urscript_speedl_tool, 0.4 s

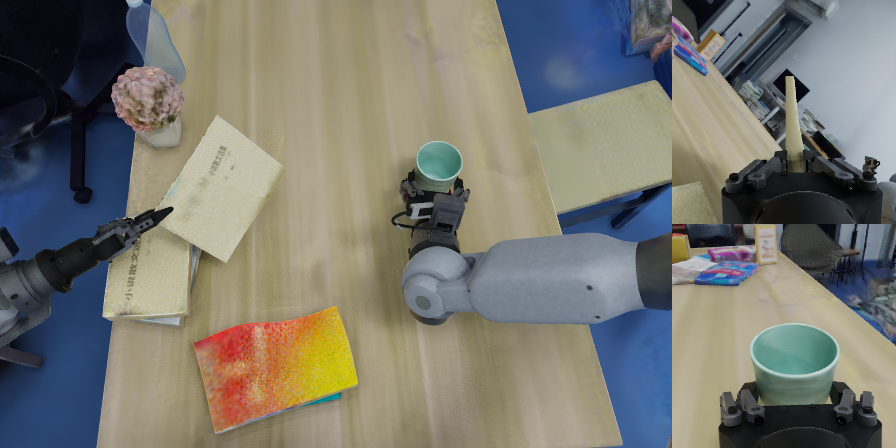R 167 796 466, 15 47 87, 98 0 -17, 73. L -278 693 344, 84 0 54, 37 -73 -58, 16. Camera 859, -2 91 42, 100 2 0

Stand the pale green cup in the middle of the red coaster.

speedl(in_tool([-0.014, 0.000, 0.008, -0.01, 0.00, 0.00]), a=5) # right
rq_move(0) # right
speedl(in_tool([-0.034, -0.053, -0.223, 0.15, 0.40, -0.89]), a=5) # left
rq_move(255) # left
